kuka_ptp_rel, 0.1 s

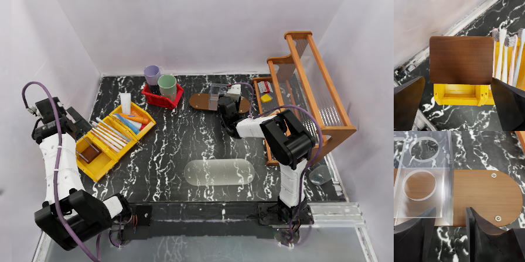R joints 31 116 61 31 36 17, 485 -120 67, 94 -13 -33, -14 -99 -2, 41. L joints 30 68 62 -43 -17 -16, 242 488 193, 40 57 -72, 80 -60 -3, 89. Camera -123 11 849, 51 2 -86, 0 -100 -2

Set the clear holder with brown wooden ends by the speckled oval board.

R: PTP_REL {A1 1.04, A2 -2.19, A3 -2.47, A4 -0.57, A5 1.13, A6 0.67}
R: GRIP(40.8)
L: PTP_REL {A1 0.08, A2 0.33, A3 -0.24, A4 0.55, A5 0.07, A6 0.10}
L: GRIP(90.2)
